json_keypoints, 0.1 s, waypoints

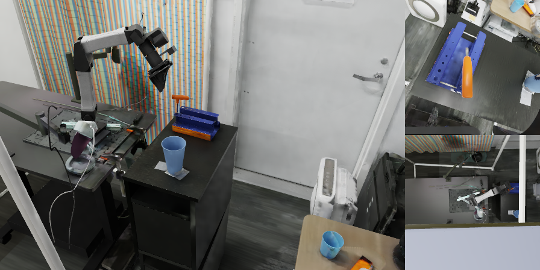R 342 118 207, 59 -2 -81, 33 -90 27, 60. Camera 982 -1000 872, -30 76 -58, 93 38 2
{"arm": {"points": [271.1, 120.9, 303.5, 328.7, 154.5, 196.0, 355.5, 82.1, 217.6]}}

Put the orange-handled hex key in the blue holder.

{"arm": {"points": [263.9, 118.7, 304.7, 322.1, 153.0, 197.7, 349.4, 80.9, 219.5]}}
